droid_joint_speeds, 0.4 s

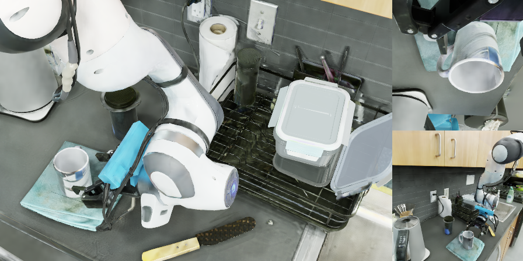R joints 5 45 -29 -126 74 90 6, 404 37 87, -1 93 -37, -100 -1 0, 89. Camera -51 -419 918, 60 27 -76, 41 -91 0

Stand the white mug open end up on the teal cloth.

[0.02, -0.35, -0.18, -0.09, -0.24, -0.08, 0.19, 0.01]
